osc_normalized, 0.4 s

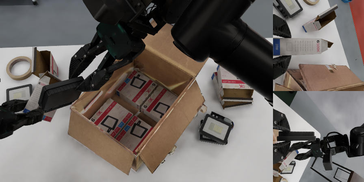R 451 74 362, -22 73 -65, 91 39 14, 22. L 513 231 152, 54 -40 -74, -56 -83 4, 37. Camera 156 -13 838, 48 -7 -88, -14 -99 0

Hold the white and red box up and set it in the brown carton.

[0.000, 0.000, 0.000, 0.000, 0.000, 0.000, 0.85, -0.097, 0.077, 0.135, -0.225, -0.304, -0.276, 0.58]
